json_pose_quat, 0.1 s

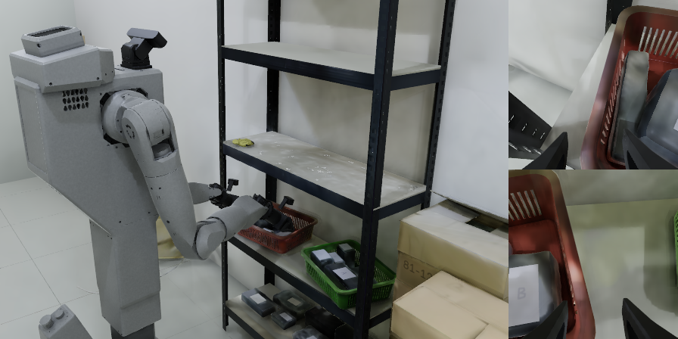R 683 -114 134, 73 -14 -67, -18 -98 1, 42. L 655 206 134, 75 28 -60, 34 -94 -1, 42. Base. Camera -702 -1462 1096, 62 70 -34, 75 -66 0
{"right": {"position": [0.683, -0.114, 0.134], "rotation": [0.041, 0.909, -0.083, 0.407], "gripper": 0.042}, "left": {"position": [0.655, 0.206, 0.134], "rotation": [0.082, -0.883, -0.149, -0.437], "gripper": 0.042}, "base": [0.000, 0.000, 0.000]}

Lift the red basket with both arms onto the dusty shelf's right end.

{"right": {"position": [0.708, -0.108, 0.134], "rotation": [0.039, 0.908, -0.087, 0.407]}, "left": {"position": [0.678, 0.190, 0.133], "rotation": [0.070, -0.895, -0.155, -0.413], "gripper": 0.041}, "base": [0.000, 0.000, -0.001]}
